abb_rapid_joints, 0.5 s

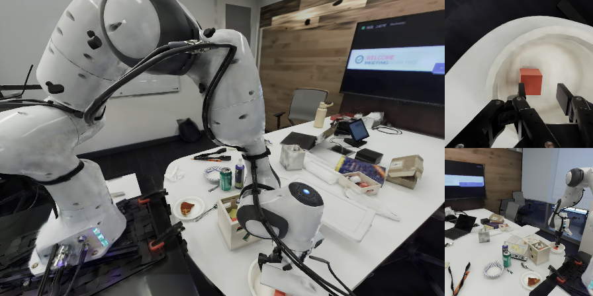R joints -35 45 -4 -120 10 163 -88, 418 -345 60, -1 1 -100, -64 77 2, 43. Camera 126 -511 649, 46 77 -44, 86 -52 0
MoveAbsJ [-34.8,44.9,-4.0,-120.1,10.3,163.4,-88.3], vmax, fine, tool0;
g_MoveTo 42.9;

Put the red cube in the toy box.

MoveAbsJ [-35.7,49.5,-3.1,-116.9,10.4,165.9,-88.8], vmax, fine, tool0;
g_MoveTo 42.6;
